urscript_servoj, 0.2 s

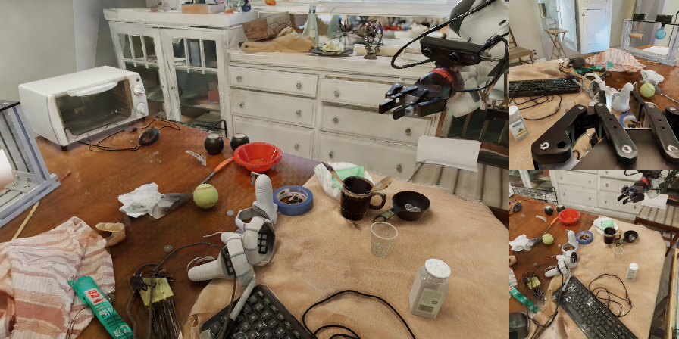R joints -36 19 -17 -120 68 82 36, 474 -202 267, 48 85 -21, 87 -50 0, 36. Camera 371 526 523, 46 -73 -51, -85 -52 -2
servoj([-0.6252, 0.3326, -0.3037, -2.0927, 1.1908, 1.4260, 0.6318])
rq_move(149)

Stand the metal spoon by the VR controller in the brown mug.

halt
